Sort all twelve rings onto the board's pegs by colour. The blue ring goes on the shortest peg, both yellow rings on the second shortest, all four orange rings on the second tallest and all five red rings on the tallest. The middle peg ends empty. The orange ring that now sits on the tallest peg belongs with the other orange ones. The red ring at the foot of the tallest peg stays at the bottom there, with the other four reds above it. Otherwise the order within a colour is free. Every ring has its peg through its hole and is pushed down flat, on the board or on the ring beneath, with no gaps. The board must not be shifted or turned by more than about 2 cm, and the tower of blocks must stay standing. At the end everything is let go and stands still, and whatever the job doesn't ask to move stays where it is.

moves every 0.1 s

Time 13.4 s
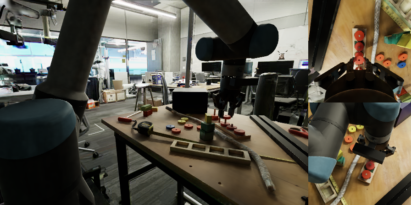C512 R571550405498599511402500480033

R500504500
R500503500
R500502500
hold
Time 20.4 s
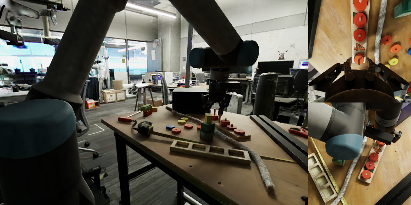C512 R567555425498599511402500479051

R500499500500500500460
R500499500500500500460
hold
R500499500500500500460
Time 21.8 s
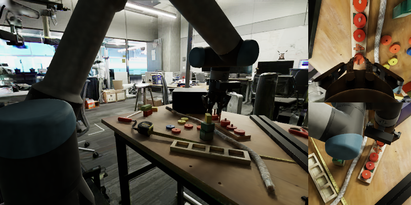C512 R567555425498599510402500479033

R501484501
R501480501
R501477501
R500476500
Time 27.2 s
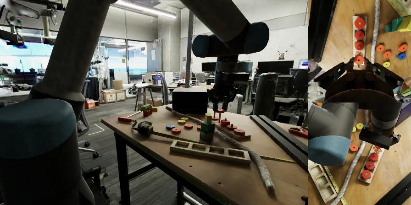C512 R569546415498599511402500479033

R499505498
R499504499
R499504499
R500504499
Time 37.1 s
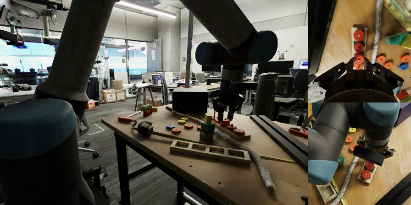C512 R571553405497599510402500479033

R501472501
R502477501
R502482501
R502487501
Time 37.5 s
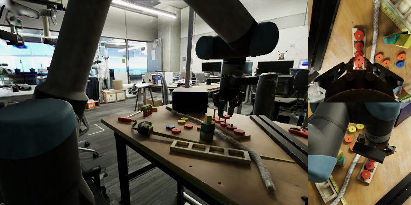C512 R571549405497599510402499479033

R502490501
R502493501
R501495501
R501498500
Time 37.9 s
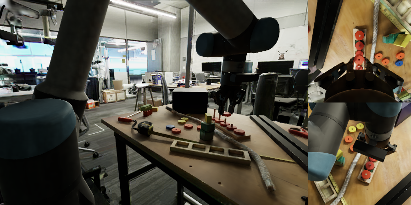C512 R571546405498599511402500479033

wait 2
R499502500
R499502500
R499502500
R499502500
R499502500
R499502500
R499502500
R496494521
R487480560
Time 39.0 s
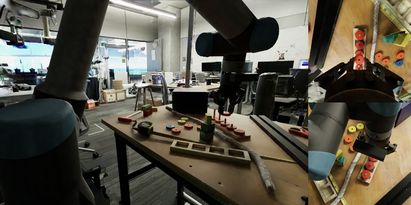C512 R571546407498599511402500479033

R481472580
R483475571
R487482551
R492489530
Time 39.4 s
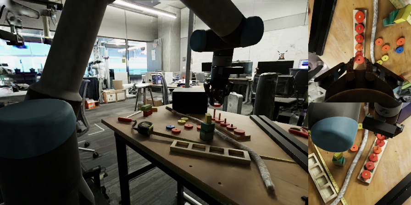C512 R567540423498599511402500479033

R496494515
R499497506
hold
R502501496
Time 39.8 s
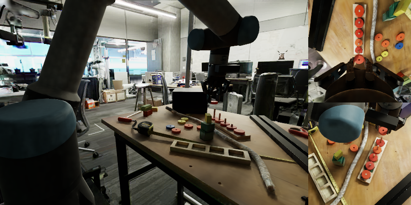C512 R566539427498599511402500479033

R502502494
R502502494
R502502495
R501501496
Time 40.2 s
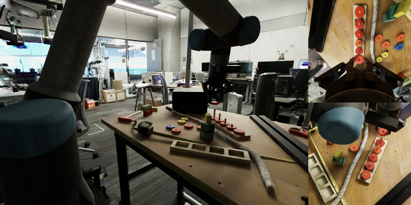C512 R567539426498599510402500479033

R500500498
hold
hold
R499498501
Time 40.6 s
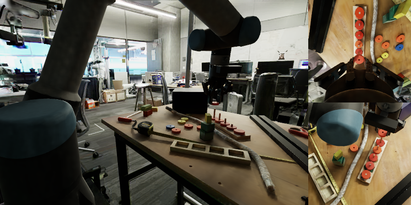C512 R567539425498599511402500479033

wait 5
R500503500
R500505499
R501508499
R501509498
R501510498
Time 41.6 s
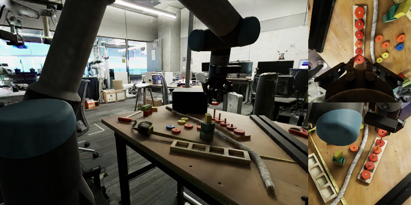C512 R567540425498599511402501479033

R500511498
R500511498
R500511498
R501509499
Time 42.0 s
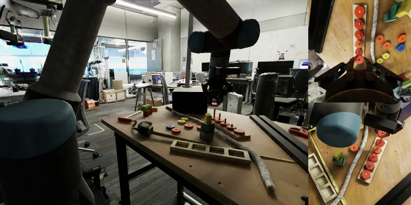C512 R566541425498599511402501479033

R501509499
R501508499
R501508499
R501508498
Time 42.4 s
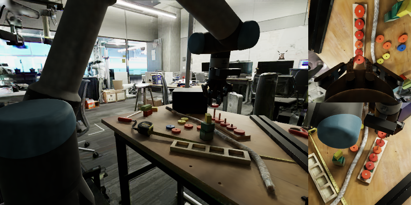C512 R567542425499599511402501479033

R500508498
R500508498
R500508499
R501507499
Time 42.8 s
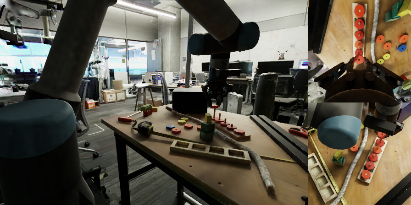C512 R566543425499599511402501479033

R501507499
R501507499
R501507499
R501507499
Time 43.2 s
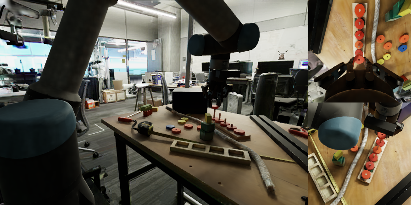C512 R567544425499599511402501479033

R501507499
R501506499
R501506499
R501505499
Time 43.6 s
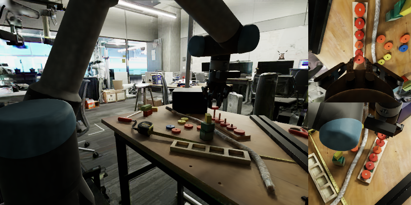C512 R567545425498599511402501479033

R501505499
R501504499
R501504499
R500502499
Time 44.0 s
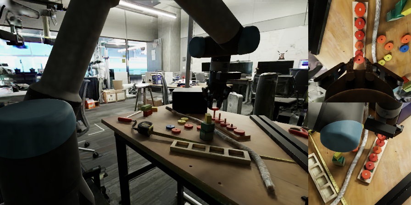C512 R567546425498599511402500479033

hold
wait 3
R500504500
R500507500
R500510500
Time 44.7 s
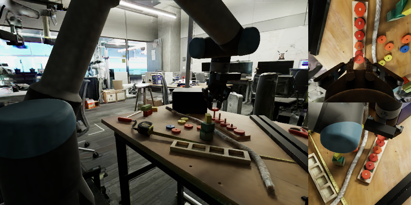C512 R567547425498599511402500479033

R500512500
R500512500
R500512500
R500511501
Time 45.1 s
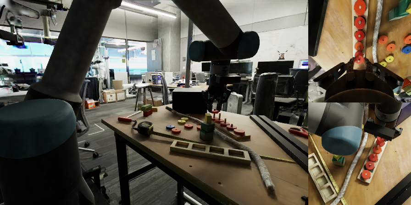C512 R567550425498599511402500479033

R500510501
R500509501
R500508501
R500506500
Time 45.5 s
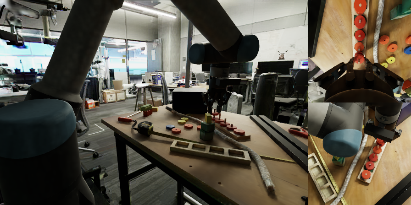C512 R567552425498599511402500479033

R500506500
R499505500
R500505500
R500505500
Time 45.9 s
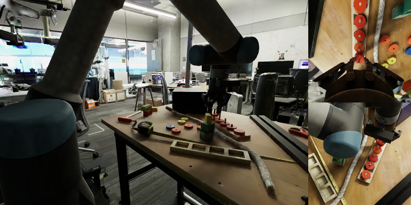C512 R567553425498599511402500479033

R500505501
R500504501
R500504501
R500504500
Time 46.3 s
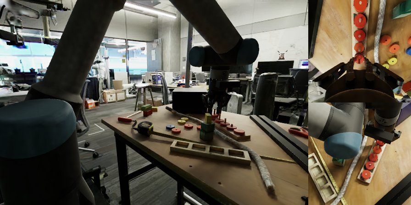C512 R567554425498599511402500479033

R499503500
R499503500
R499502500500500500519
R500502501500500500519
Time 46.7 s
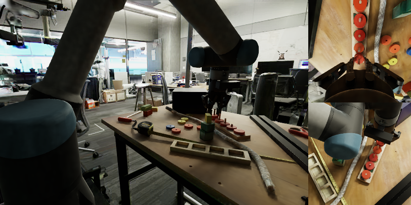C512 R567555425498599511402500479033

R500501501500500500519
R500501501500500500519
R500500501500500500518
hold
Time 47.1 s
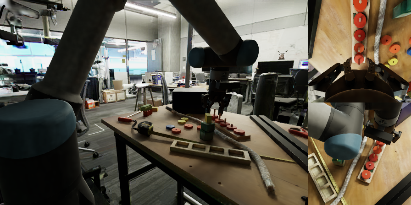C512 R567555425498599511402500479052

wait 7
R500498498
R500496497
R500496497
R500496497
R501497497
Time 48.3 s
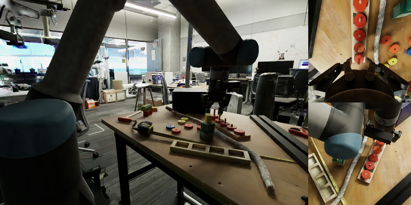C512 R567554425498599511402500479051

R501497498
R501498498
hold
hold
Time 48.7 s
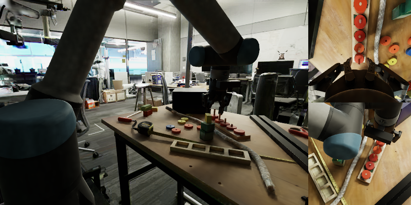C512 R567554424498599511402500479051

hold
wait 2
R505505480
R513512443
R516515424
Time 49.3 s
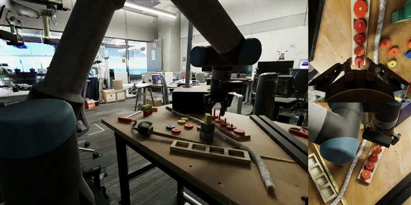C512 R568555419498599511402500479051

R513513433
R509509452
R505505473
R502502487
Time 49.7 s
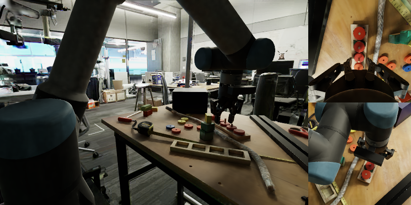C512 R571557406498599511402500479051

R501501494
R501500498
hold
hold
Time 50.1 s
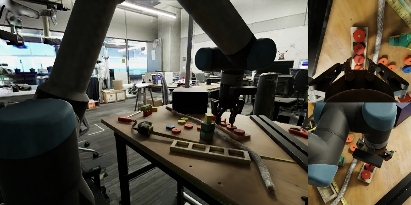C512 R571558405498599511402500479051

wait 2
R500500501500500500493
R500500501500500500493
R500500501500500500460
R500500501500500500460
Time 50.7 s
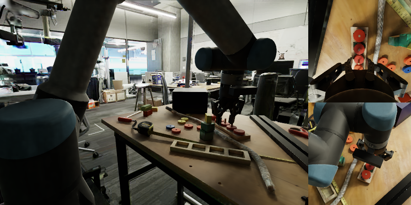C512 R571558405498599511402500479046

R500500501500500500460
R500500501500500500460
R500500501500500500466
R500500500500500500467
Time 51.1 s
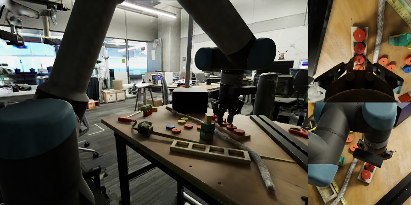C512 R571557405498599511402500479033

R500501500500500500467
R500501500500500500467
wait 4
R500498500
R500495500
R500489500
R500483500
R500478500
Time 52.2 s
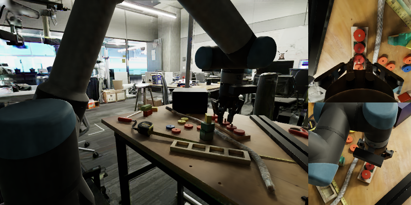C512 R571556405498599511402500479033

R500475500
R500473500
R500472500
R500475500
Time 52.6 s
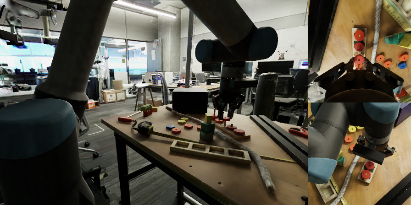C512 R571551405498599511402500479033

R500481500
R500486500
R500491500
R500494500
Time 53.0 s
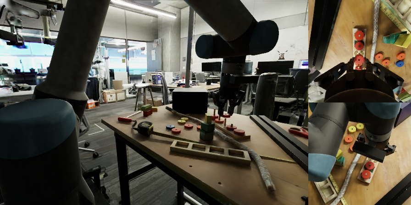C512 R571548405498599511402500479033

R500495500
R500496500
R500496500
R500497500
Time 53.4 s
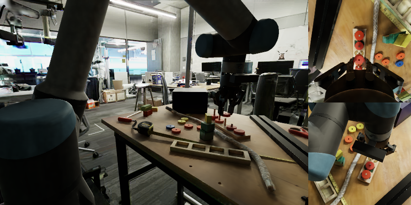C512 R571547405498599511402500479033

hold
hold
hold
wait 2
R497494521
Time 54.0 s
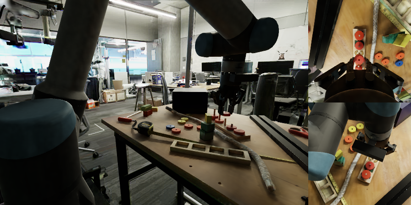C512 R571546405498599511402501479033

R488479560
R482473580
R483477570
R487484550
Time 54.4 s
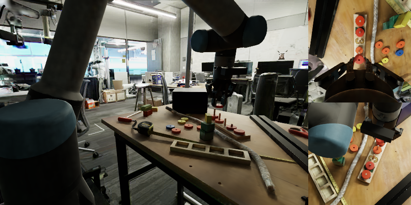C512 R568541420499599511402501479033

R492492528
R496498514
R498501506
R499502502
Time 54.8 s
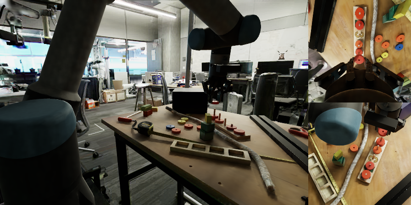C512 R567539425498599511402501479033

R500503500
R500503499
R500502499
hold
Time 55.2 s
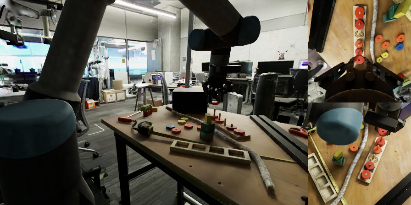C512 R567539426498599511402500479033

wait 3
R500503499
R500505498
R501507498
R501508498
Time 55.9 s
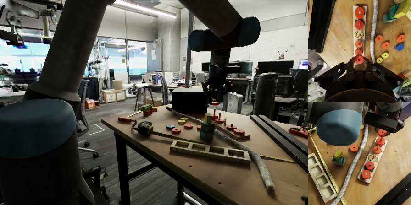C512 R567540425498599511402501479033

R501509498
R501508498
R500508498
R500507499
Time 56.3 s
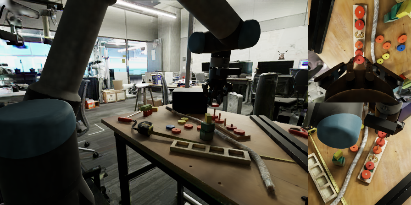C512 R567542425498599511402501479033

R500506499
R500505499
R500505499
R500505500
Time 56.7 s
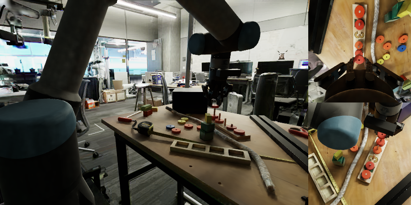C512 R567543425498599511402501479033

R500505500
R500505500
R500504500
R500504500
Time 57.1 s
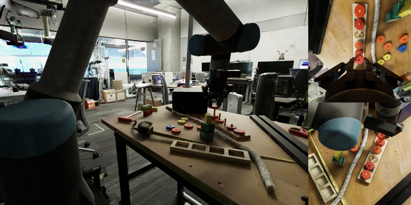C512 R567544425498599511402501479033

R500504500
R500503500
R500503500
R500503500
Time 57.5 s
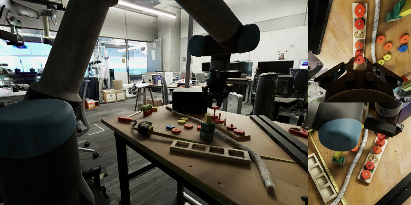C512 R567545425498599511402501479033

R500503500
R500503500
R501503500
R501502500
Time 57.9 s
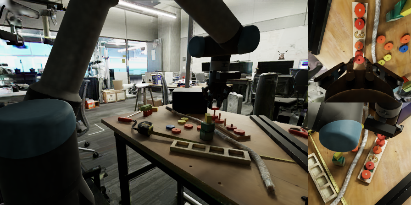C512 R567545425498599511402501479033

R501502500
hold
hold
R501501500
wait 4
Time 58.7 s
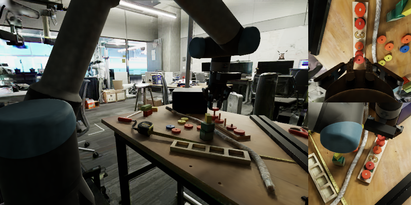C512 R567546425498599511402500479033

hold
R500502500
R500505500
R500508500
R499509500
R499510500
R499509500
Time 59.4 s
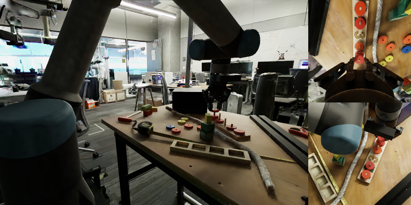C512 R567548425498599511402501479033

R499509500
R499507500
R499506500
R499506500
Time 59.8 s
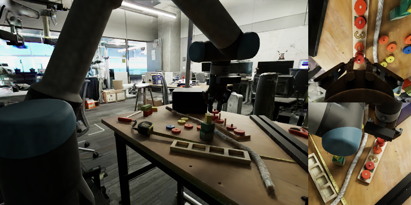C512 R567550425498599511402501479033

R499506500
R499506500
R499505500
R499505500
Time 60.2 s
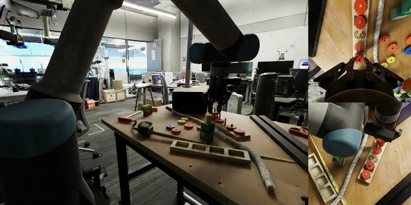C512 R567551425498599511402501479033

R499504500
R499504500
R499504500
R499503500
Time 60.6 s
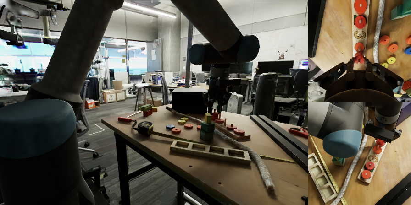C512 R567552425498599511402501479033

R499503500500500501519
R499502500500500501519
R499501500500500501519
R499501500500500500519
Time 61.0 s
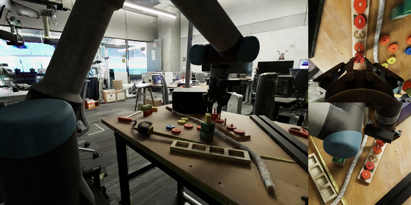C512 R567552425498599511402500479041

R500500500500500500518
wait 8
R500498499
R501496497
R500496497
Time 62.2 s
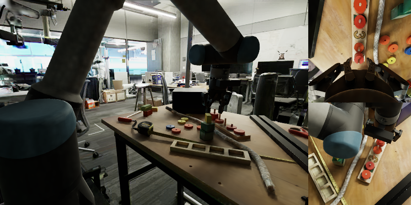C512 R567552425498599511402500479051

R500496497
R500496498
R500497499
R500498499
R500498499
hold
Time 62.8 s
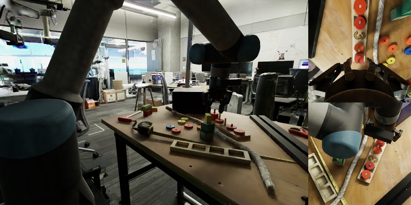C512 R567552424498599511402500479051

hold
hold
hold
R509507470
R521519414
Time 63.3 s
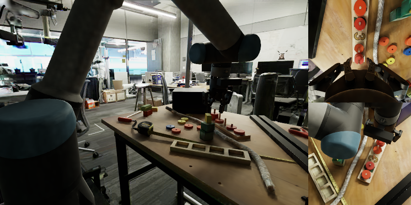C512 R568552422498599511402500479051

R524525386
R520522400
R512515429
R505509460
